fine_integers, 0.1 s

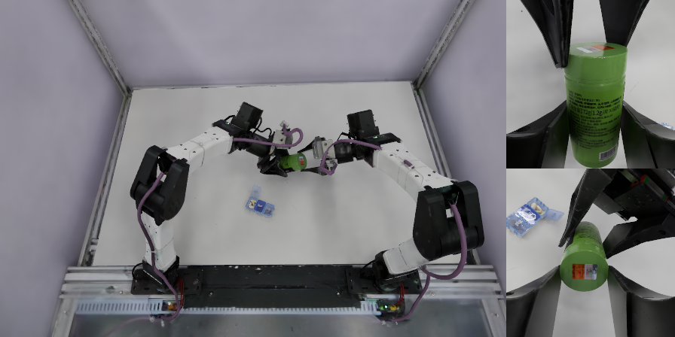R 301 -88 168, 0 94 -34, 88 16 46, 48. L 311 -47 124, -21 -87 -44, -97 23 1, 49. Camera -170 15 955, 49 4 -87, 0 -100 -4
30065,-8751,16814,-11083,-18739,-13230,4829,31061,-4711,12393,13331,-16678,8154,4890

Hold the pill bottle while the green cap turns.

30547,-8761,17797,-11961,-17983,-13579,465,31864,-5855,14128,13256,-16911,10495,434
